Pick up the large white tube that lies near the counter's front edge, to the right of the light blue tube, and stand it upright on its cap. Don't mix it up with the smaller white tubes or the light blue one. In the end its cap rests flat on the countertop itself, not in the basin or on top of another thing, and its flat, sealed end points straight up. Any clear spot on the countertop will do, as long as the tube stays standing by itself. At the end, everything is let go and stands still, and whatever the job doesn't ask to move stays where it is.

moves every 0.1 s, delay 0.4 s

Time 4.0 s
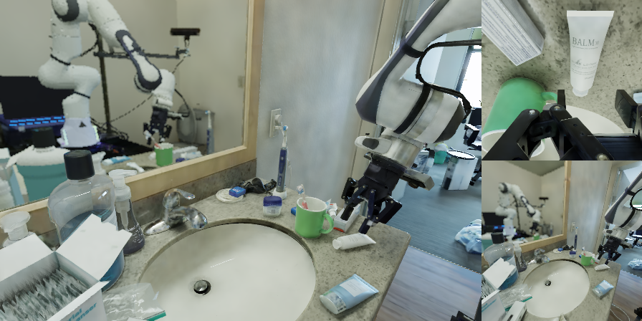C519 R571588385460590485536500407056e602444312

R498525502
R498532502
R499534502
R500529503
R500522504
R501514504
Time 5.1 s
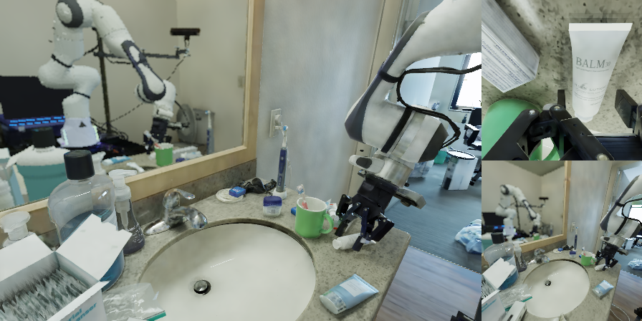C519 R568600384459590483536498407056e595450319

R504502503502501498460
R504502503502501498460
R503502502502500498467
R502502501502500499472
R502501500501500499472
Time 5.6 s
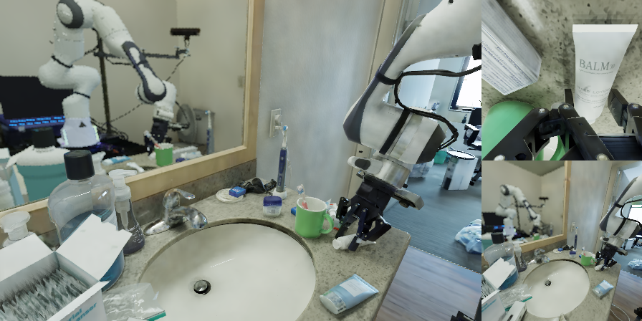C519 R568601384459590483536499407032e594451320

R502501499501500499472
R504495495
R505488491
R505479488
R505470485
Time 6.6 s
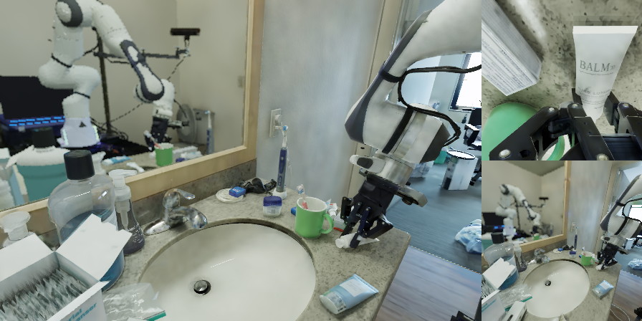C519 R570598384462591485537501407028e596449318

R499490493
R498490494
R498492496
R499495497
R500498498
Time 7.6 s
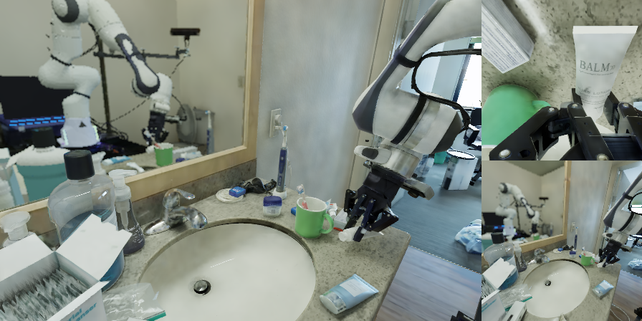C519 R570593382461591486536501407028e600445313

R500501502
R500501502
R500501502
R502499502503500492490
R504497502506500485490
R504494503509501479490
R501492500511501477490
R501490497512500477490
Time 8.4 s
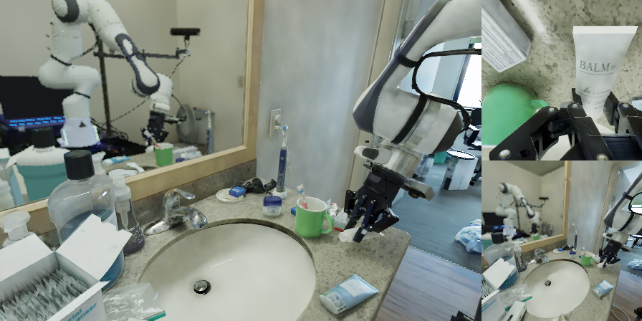C519 R570593381462591484536499407028e600445312

R503490496512500477490
R504490496513498478490
R504491497513496479490
R502491497513493481490
R501492498513491482490
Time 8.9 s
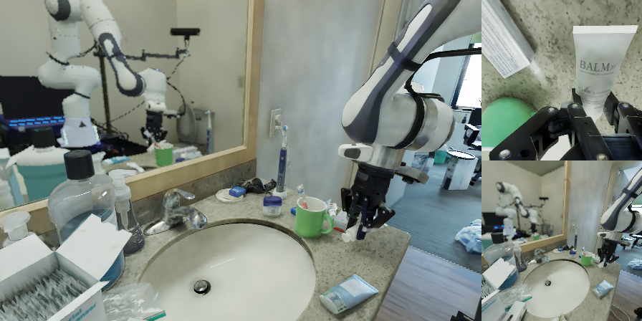C519 R573592382493599493538496408028e598443307

R500493498513489483490
R501494498513488484490
R501495498513486484490
R502496498512485484490
R502498499513484484490
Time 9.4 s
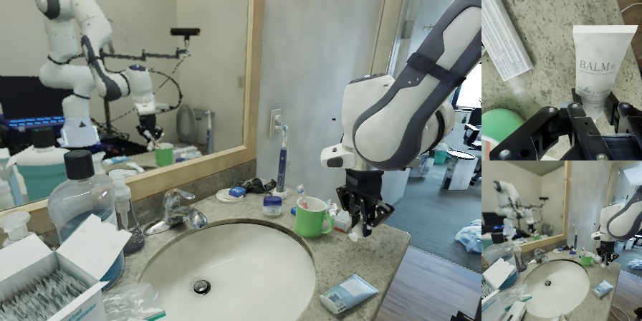C519 R576588382524596511548498412028e596442300

R503498500513483484490
R503499500514482485490
R502499501514482486490
R501500501514481488490
R499501502515480489490
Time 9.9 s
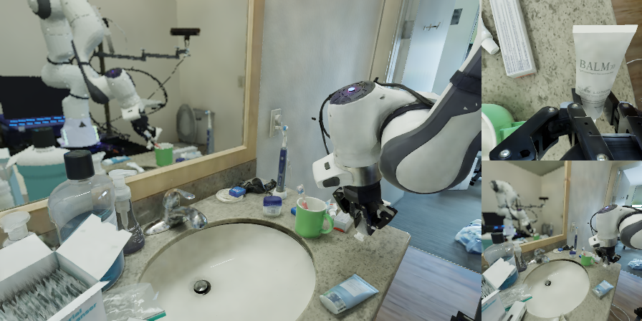C519 R578587381538588530563499422028e592442295

R499502502515479491490
R499503502516479491490
R500504502516478492490
R500504503517478492490
R501504504517478492490
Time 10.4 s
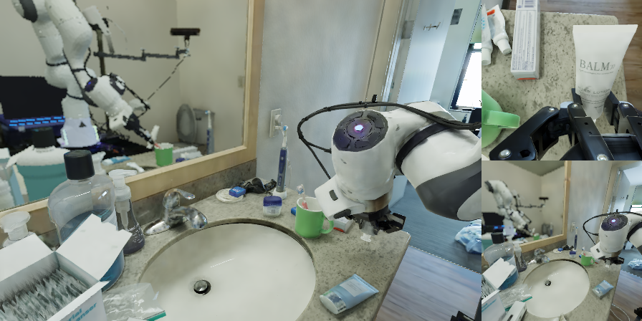C519 R579586381541574553580499440028e582447284

R503504505518478491490
R502505507518478492490
R498509505518477494490
R495513504516477497490
R494515500514478499490
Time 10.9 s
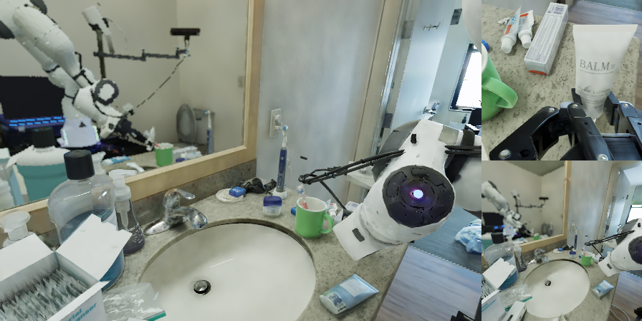C519 R580588380529559575593501464028e565461267

R499513498509485500490
R503514497504492500490
R504513498501497499490
R504514499
R505512500
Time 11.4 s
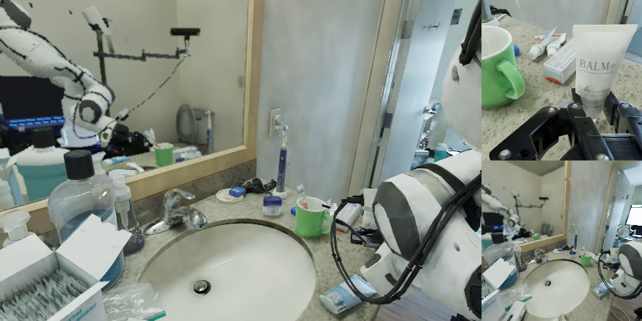C519 R579590381507540592600500492028e557472259

R505513500
R504513500
R504512500
R504510500
R504509500
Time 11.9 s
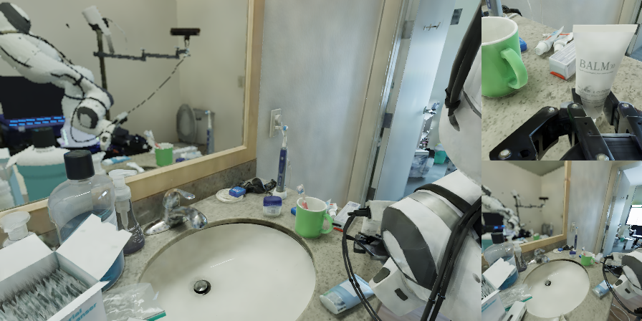C519 R579592381504538592600500496028e556474259

R504508500
R504508500
R504506500
R503504500
R502502500
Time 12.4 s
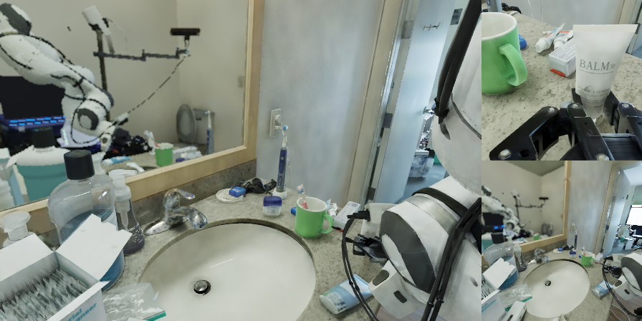C519 R579594381504539592600500496028e555475260

hold
hold
hold
R500499499500500501540
R500499499500500500540
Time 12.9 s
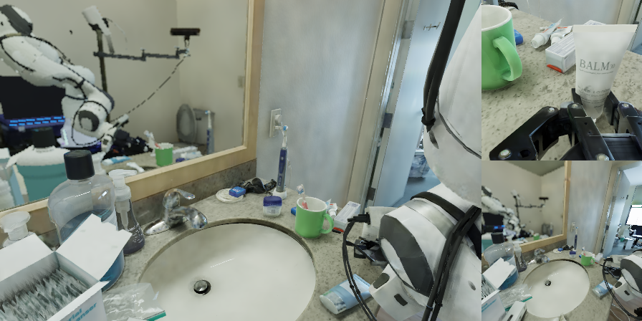C519 R580595381504539592600500495028e554476261

R500498499500500500540
R500498499500500500540
R500493492498503500540
R500488486496506500532
R500479478493511500522
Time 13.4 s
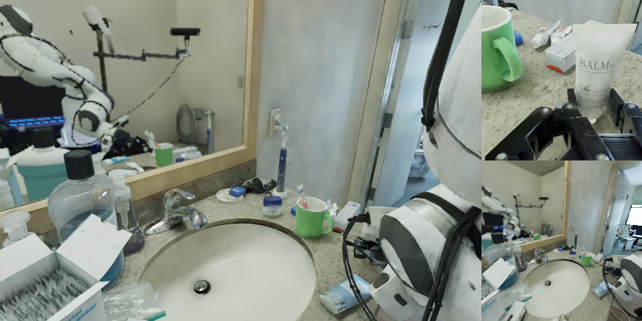C519 R580595381505539592600500495046e554476261

R499471471490515501513
R498466467487519502500
R499464464485520503500e553454467
R500466467485520503500e563442485
R502469469486519504500
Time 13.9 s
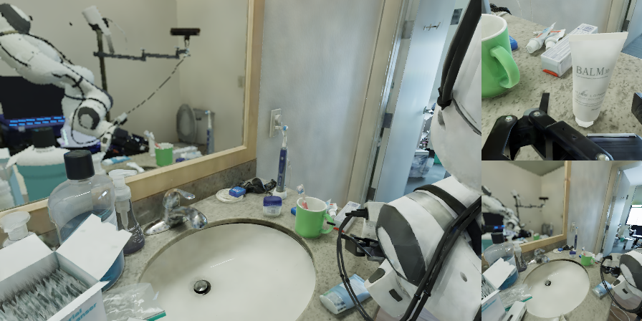C519 R580591380514540591599501485088e558473257

R504483474487513503500e561439517
R506497477488507501500
R506508481489503501500
R502507488492502501500
R498504492495501501500
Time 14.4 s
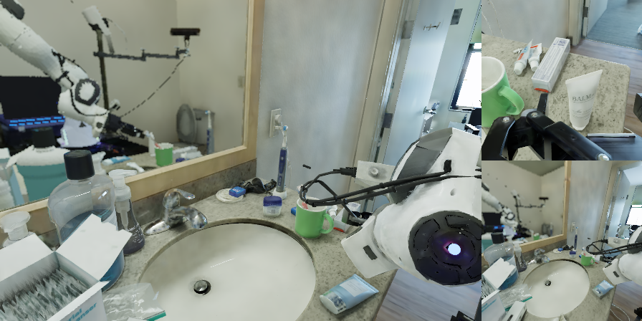C519 R578575373533547582592503461088e571462248

R496502494496500500500
R495501495
R496500497
R497499498
R499499500
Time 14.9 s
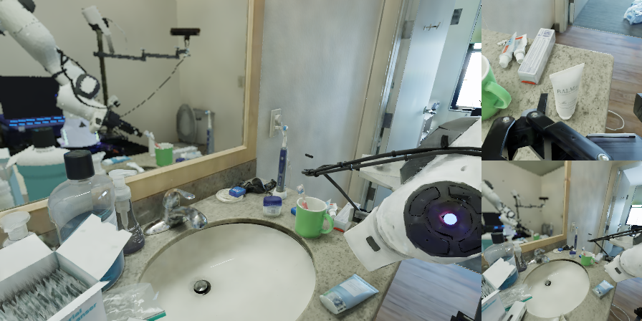C519 R581577369536553576590500457088e580453253

hold
hold
hold
hold
hold
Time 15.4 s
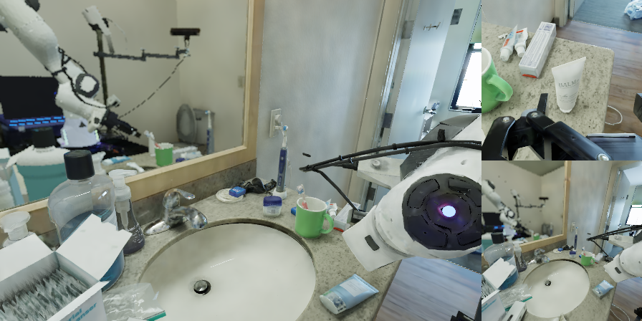C519 R580577368536555575591499458088e582451254

hold
hold
hold
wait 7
R499501499
R499501499
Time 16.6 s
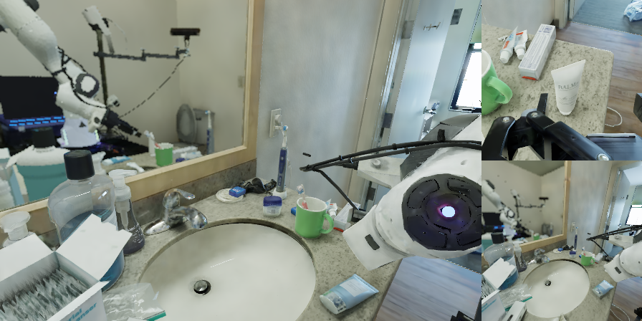C519 R580576369536554576591499458088e581451254

R499501499
R499501499
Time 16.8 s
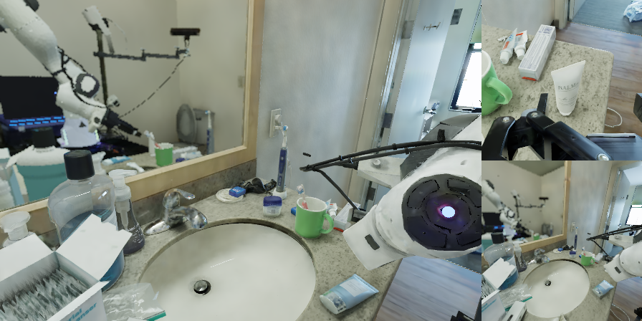C519 R580576369536554576591499458088e581451254

done
